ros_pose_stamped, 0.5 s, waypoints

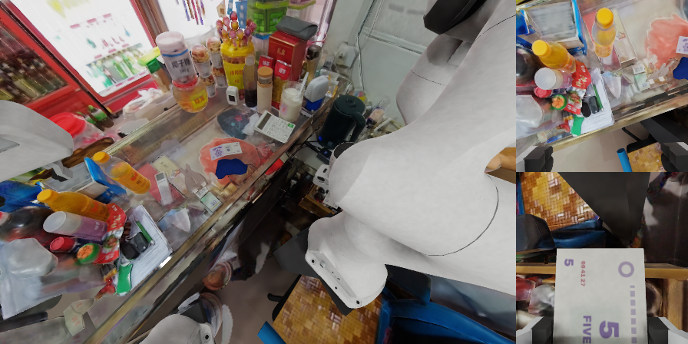R 123 -450 -99, -24 -14 -96, 89 38 -27, 63. L 325 236 362, -2 -1 -100, 1 -100 1, 78. Camera 59 -20 600, 42 -24 -88, -50 -87 0
right_pose: {position: {x: 0.1231, y: -0.4501, z: -0.0989}, orientation: {x: -0.545, y: -0.827, z: 0.124, w: 0.063}}
right_gripper: {position: 0.0625}
left_pose: {position: {x: 0.3250, y: 0.2362, z: 0.3615}, orientation: {x: 1.000, y: 0.007, z: -0.008, w: 0.003}}
left_gripper: {position: 0.0780}

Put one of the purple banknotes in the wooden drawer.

right_pose: {position: {x: 0.0947, y: -0.4889, z: -0.1782}, orientation: {x: -0.544, y: -0.833, z: 0.070, w: 0.070}}
right_gripper: {position: 0.0604}
